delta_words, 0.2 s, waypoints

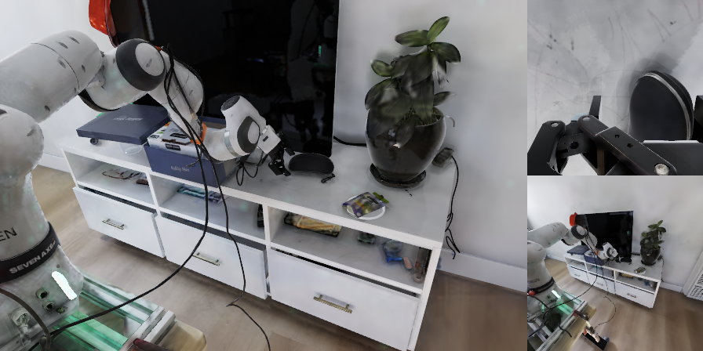R 50 663 1106, 51 82 26, 23 -43 87, 85. Camera 700, -4 54 84, 100 7 0

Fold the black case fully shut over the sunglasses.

R away 1 tipaway 1 close 1
